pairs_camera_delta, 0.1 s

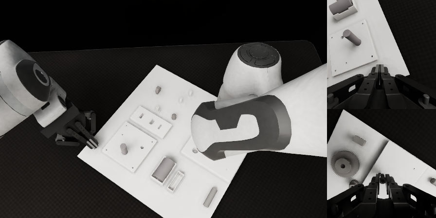R 157 75 773, 0 51 86, -3 86 -51, 12. L -196 91 802, 47 65 59, -77 63 -8, 1. Camera 771, 0 -50 -87

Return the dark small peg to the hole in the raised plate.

R: position x=-1 y=+0 z=+12 rotation rx=+0.6 ry=-0.1 rz=-0.1 grip=-12 | L: position x=+1 y=+4 z=+11 rotation rx=+0.3 ry=+0.3 rz=+0.2 grip=-1
